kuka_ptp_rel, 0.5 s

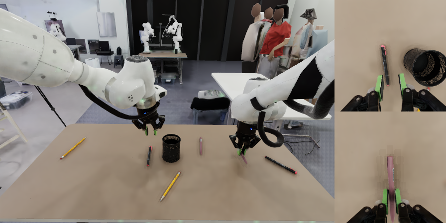R joints 2 11 5 -124 -1 135 9, 556 -346 36, -1 0 -100, -1 -100 0, 10. L joints -21 9 -11 -113 11 138 -37, 561 67 137, 26 -8 -96, -4 -100 7, 27. Camera -115 2 577, 89 -1 -45, 0 -100 1

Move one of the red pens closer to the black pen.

R: PTP_REL {A1 0.11, A2 1.74, A3 -0.02, A4 -0.45, A5 -0.29, A6 2.24, A7 0.30}
R: GRIP(0.0)
L: PTP_REL {A1 -6.78, A2 22.01, A3 0.58, A4 29.45, A5 5.67, A6 -9.63, A7 -2.32}
L: GRIP(27.4)
